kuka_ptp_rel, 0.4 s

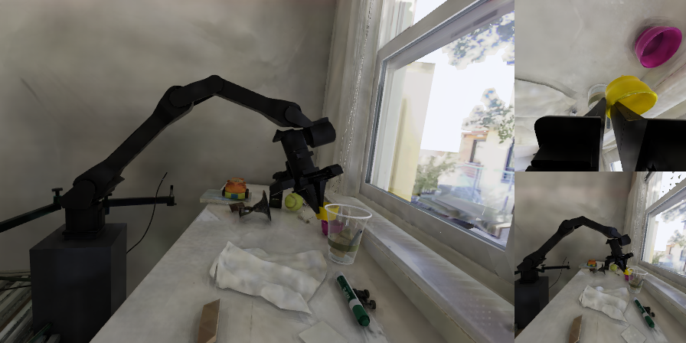R joints -4 131 116 -55 22 -107, 518 -100 90, 29 -40 -87, 95 21 22, 3. Camera 217 -619 248, 27 95 -14, 96 -26 8

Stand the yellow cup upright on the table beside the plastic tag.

PTP_REL {A1 -0.03, A2 0.07, A3 3.19, A4 -3.05, A5 -0.01, A6 -0.03}
GRIP(0.0)
